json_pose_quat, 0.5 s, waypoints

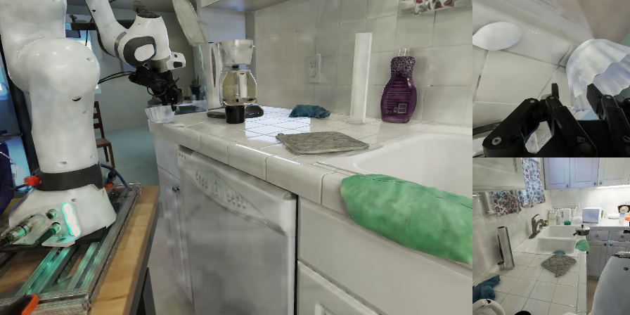R 171 536 68, 5 50 -87, -79 55 27, 38. Camera 271 -630 185, 13 95 -29, 99 -14 -5
{"arm": {"position": [0.171, 0.536, 0.068], "rotation": [0.136, -0.419, 0.870, 0.221], "gripper": 0.038}}

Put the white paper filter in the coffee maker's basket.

{"arm": {"position": [0.171, 0.545, 0.067], "rotation": [0.134, -0.418, 0.870, 0.225], "gripper": 0.000}}
